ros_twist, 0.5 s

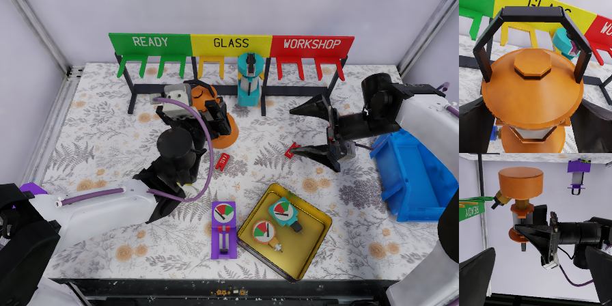R 369 -143 189, 8 83 -55, -100 6 -6, 98. L 424 61 209, 99 -12 3, -12 -94 32, 76. Camera 14 7 708, 50 0 -87, 1 -100 1

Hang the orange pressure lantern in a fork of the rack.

right_twist: {linear: {x: -0.001, y: -0.014, z: 0.009}, angular: {x: 0.00, y: 0.00, z: 0.00}}
right_gripper: {position: 0.099}
left_twist: {linear: {x: 0.033, y: 0.100, z: -0.032}, angular: {x: 0.17, y: 0.01, z: 0.02}}
left_gripper: {position: 0.035}
